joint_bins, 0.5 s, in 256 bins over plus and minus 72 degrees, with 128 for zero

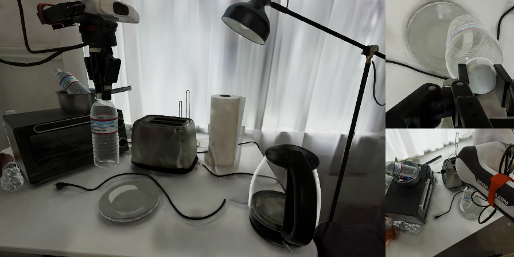R joints 4 -19 2 -130 3 108 28, 436 63 320, -5 3 -100, 37 93 1, 28. Camera 47 -304 403, 90 30 -33, 32 -95 2

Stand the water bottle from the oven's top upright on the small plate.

126 129 125 118 127 140 123 1
